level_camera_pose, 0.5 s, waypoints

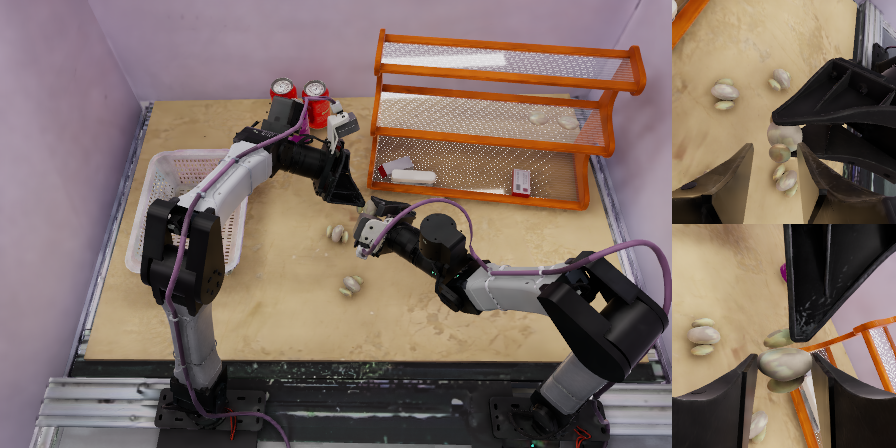R 32 807 503, -73 14 66, 40 -70 59, 42. L 10 786 528, 91 41 -5, 19 -51 -84, 36. Camera 963, -4 86 51, 100 4 0
R508702376427514566540430559042 L502697382591541495519449416036

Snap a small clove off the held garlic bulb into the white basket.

R508700375426513566541430559000 L503698379592538491515444418036
